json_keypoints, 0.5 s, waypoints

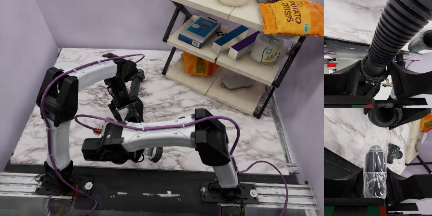R 118 11 141, 67 -10 -73, 62 -47 63, 50. L 225 67 108, -38 -25 -89, 51 -86 3, 67. Camera -261 -67 871, 59 2 -81, 4 -100 0
{"right": {"points": [37.3, 22.6, 229.5, 96.4, 27.5, 119.5, 139.4, -5.4, 163.2]}, "left": {"points": [270.6, 97.6, 215.2, 247.2, 29.6, 109.8, 203.1, 104.4, 107.2]}}

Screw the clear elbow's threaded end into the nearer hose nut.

{"right": {"points": [40.8, 27.2, 229.4, 120.4, 20.7, 138.7, 136.4, 7.3, 158.1]}, "left": {"points": [271.4, 98.4, 214.7, 237.1, 47.5, 109.1, 213.9, 86.8, 107.5]}}
